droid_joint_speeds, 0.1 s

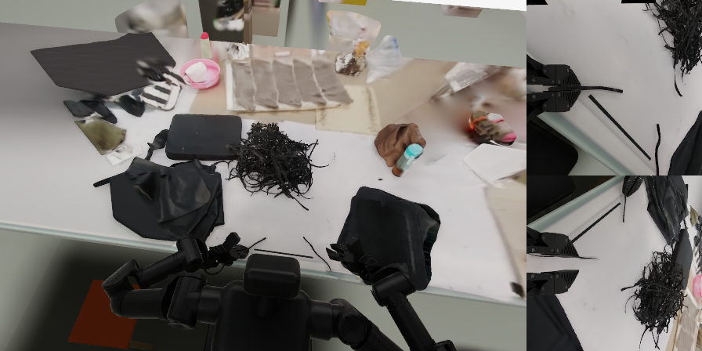R joints 61 -54 -47 -145 -49 40 25, 335 -274 117, 50 50 -71, 71 -71 0, 22. L joints 4 65 -25 -142 62 51 17, 314 114 23, 43 -44 -79, -71 -70 0, 6. Camera -130 16 1361, 55 4 -83, 11 -99 3

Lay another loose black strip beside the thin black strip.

[0.00, 0.00, 0.00, 0.00, 0.00, 0.00, 0.00, 0.80, 0.00, 0.00, 0.00, 0.00, 0.00, 0.00, 0.00, 1.00]
